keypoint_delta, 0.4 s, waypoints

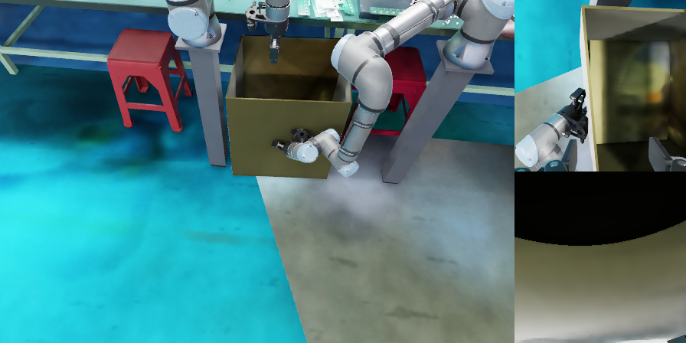R 138 1308 1025, -26 71 65, 89 43 -11, 87. L 70 764 1020, 1 99 13, 11 -14 98, 67. Camera 1555, 1 83 56, 100 -1 0

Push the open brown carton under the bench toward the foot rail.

R506499548497498502506501501 L488478487500505493499497483
